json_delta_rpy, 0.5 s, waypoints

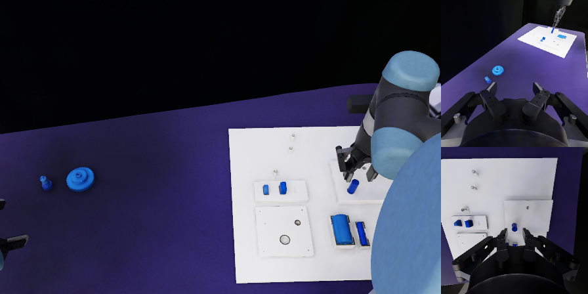R 401 -312 87, 0 0 -100, -17 -99 0, 38. L 397 363 138, 39 -66 -64, -86 -51 0, 85. Camera 7 61 803, 58 -11 -81, -19 -98 0

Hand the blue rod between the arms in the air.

{"right": {"position": {"x": -0.1, "y": 0.1, "z": -24.9}, "rotation": {"roll": -0.1, "pitch": 0.2, "yaw": 0.0}, "grip": 0.33}, "left": {"position": {"x": 0.1, "y": 0.1, "z": 0.1}, "rotation": {"roll": 0.0, "pitch": -0.1, "yaw": 0.0}}}
